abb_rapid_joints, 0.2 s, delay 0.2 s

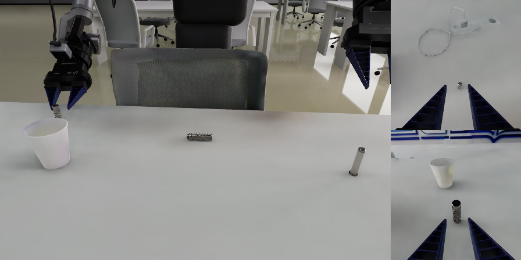R joints 31 -45 17 -90 -26 -30 -81, 262 -377 45, 94 15 -31, 16 -99 0, 39. L joints 5 66 -11 -126 27 41 52, 420 301 172, 77 -16 -62, -21 -98 0, 39. Camera 884 7 334, -87 -5 -49, -5 100 0
T_ROB_R: MoveAbsJ [30.9,-45.4,16.5,-89.8,-26.3,-30.4,-80.6], vmax, fine, tool0;
T_ROB_R: g_MoveTo 39.2;
T_ROB_L: MoveAbsJ [5.2,65.6,-10.6,-126.3,26.9,41.1,51.7], vmax, fine, tool0;
T_ROB_L: g_MoveTo 38.6;

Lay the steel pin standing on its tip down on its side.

T_ROB_R: MoveAbsJ [25.2,-43.6,18.1,-85.3,-25.9,-29.0,-80.2], vmax, fine, tool0;
T_ROB_R: g_MoveTo 40.4;
T_ROB_L: g_MoveTo 39.5;
